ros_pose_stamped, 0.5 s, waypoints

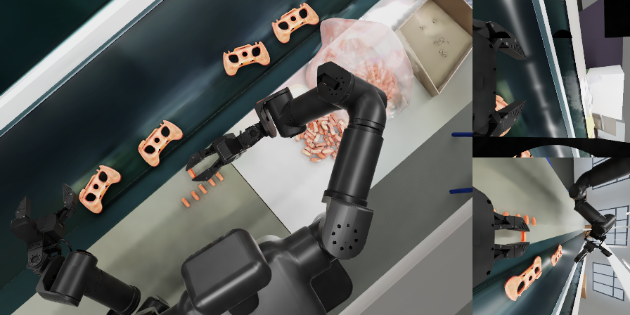R 293 -17 42, -1 89 -46, 100 1 0, 30. L 480 359 111, 78 -17 -60, -23 -97 -3, 108. Camera 211 -120 1350, 4 -2 -100, -54 -84 0
right_pose: {position: {x: 0.2930, y: -0.0167, z: 0.0416}, orientation: {x: -0.602, y: -0.607, z: -0.364, w: 0.370}}
right_gripper: {position: 0.0303}
left_pose: {position: {x: 0.4798, y: 0.3591, z: 0.1111}, orientation: {x: 0.887, y: -0.111, z: 0.447, w: 0.040}}
left_gripper: {position: 0.1078}

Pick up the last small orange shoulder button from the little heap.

right_pose: {position: {x: 0.2971, y: -0.0105, z: 0.0238}, orientation: {x: -0.550, y: -0.613, z: -0.378, w: 0.423}}
right_gripper: {position: 0.0236}
